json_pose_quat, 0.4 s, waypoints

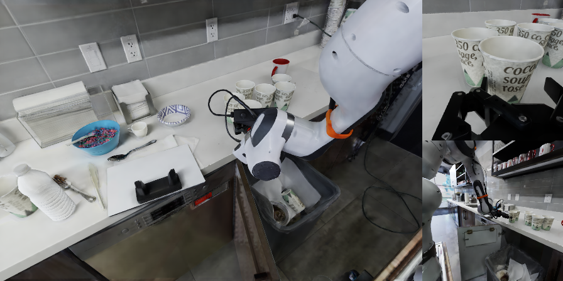R 661 45 64, 79 -56 -23, -57 -82 3, 88. Camera 173 502 538, 66 -36 -66, -52 -85 -6
{"arm": {"position": [0.661, 0.045, 0.064], "rotation": [0.196, 0.752, -0.226, 0.588], "gripper": 0.088}}

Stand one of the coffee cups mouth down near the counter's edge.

{"arm": {"position": [0.688, 0.040, 0.050], "rotation": [0.188, 0.746, -0.233, 0.595]}}
